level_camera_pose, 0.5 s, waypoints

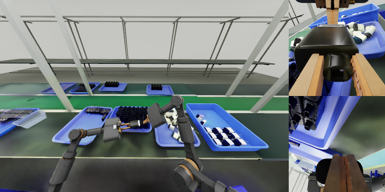R 4 465 391, -70 71 4, 23 27 -93, 0. L -110 470 362, 97 2 23, 21 27 -94, 17. Base. Camera 613, 0 53 85, 100 0 0
R501616348430571504523527407000 L473617340597502523521527406017 B500500500

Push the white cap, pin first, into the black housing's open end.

R497616347428569503523528407000 L473617340597502523521527406000
